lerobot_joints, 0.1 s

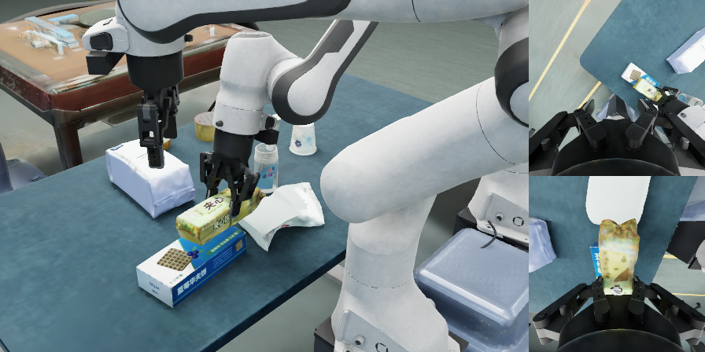R joints 40 23 18 -118 5 152 91, 329 305 132, -2 27 -96, -100 -9 -1, 48. L joints -1 -50 33 -144 25 98 -68, 249 480 354, 0 0 -100, 66 -75 0, 85. Camera -386 902 758, 61 -60 -52, -71 -71 0
{"right_j1.pos": 39.6, "right_j2.pos": 22.7, "right_j3.pos": 18.4, "right_j4.pos": -118.0, "right_j5.pos": 5.2, "right_j6.pos": 151.9, "right_j7.pos": 91.4, "right_grip.pos": 57, "left_j1.pos": -1.3, "left_j2.pos": -50.0, "left_j3.pos": 33.2, "left_j4.pos": -144.2, "left_j5.pos": 25.1, "left_j6.pos": 98.5, "left_j7.pos": -68.5, "left_grip.pos": 100}

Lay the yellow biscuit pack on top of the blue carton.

{"right_j1.pos": 42.9, "right_j2.pos": 29.2, "right_j3.pos": 16.5, "right_j4.pos": -107.8, "right_j5.pos": 2.1, "right_j6.pos": 147.6, "right_j7.pos": 94.1, "right_grip.pos": 10, "left_j1.pos": -1.3, "left_j2.pos": -50.0, "left_j3.pos": 33.2, "left_j4.pos": -144.2, "left_j5.pos": 25.1, "left_j6.pos": 98.5, "left_j7.pos": -68.5, "left_grip.pos": 100}
